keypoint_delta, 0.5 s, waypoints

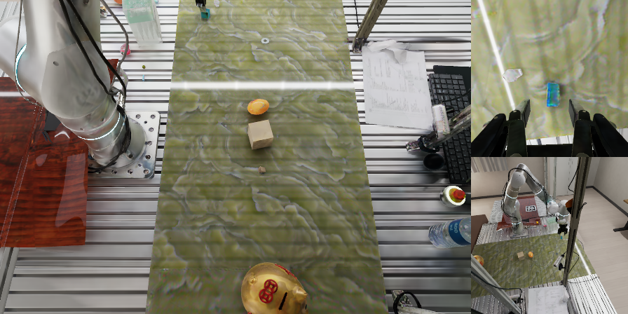R -110 777 872, 0 100 1, -17 1 -99, 49. Camera 830, 0 93 36, 100 0 0

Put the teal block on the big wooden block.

R499530496493500458506499538
